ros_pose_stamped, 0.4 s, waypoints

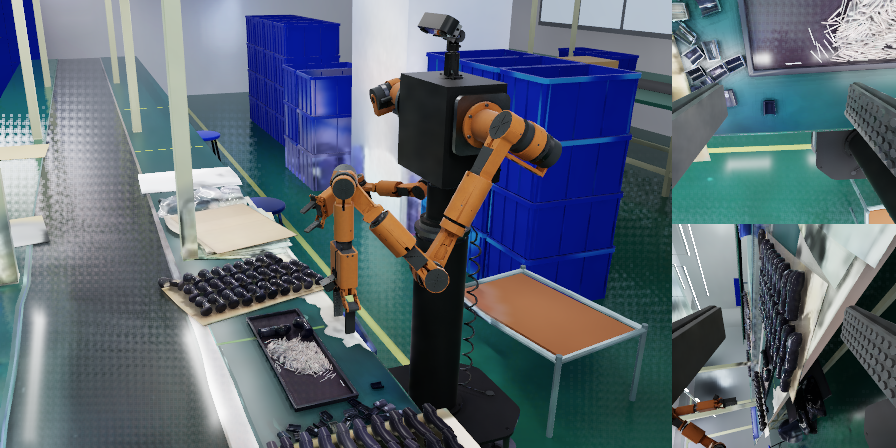R 277 -497 92, 82 50 -28, -22 -17 -96, 73. L 455 384 169, -1 -2 -100, -4 -100 2, 73. Camera 940 1679 915, -32 -88 -34, -94 34 0
right_pose: {position: {x: 0.2769, y: -0.4972, z: 0.0925}, orientation: {x: -0.702, y: 0.381, z: -0.300, w: 0.521}}
right_gripper: {position: 0.0726}
left_pose: {position: {x: 0.4549, y: 0.3842, z: 0.1692}, orientation: {x: 1.000, y: -0.018, z: -0.007, w: 0.009}}
left_gripper: {position: 0.0726}

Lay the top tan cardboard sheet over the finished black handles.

right_pose: {position: {x: 0.2046, y: -0.5933, z: 0.0826}, orientation: {x: -0.628, y: 0.485, z: -0.375, w: 0.479}}
left_pose: {position: {x: 0.4558, y: 0.3861, z: 0.1704}, orientation: {x: 1.000, y: -0.018, z: -0.006, w: 0.009}}
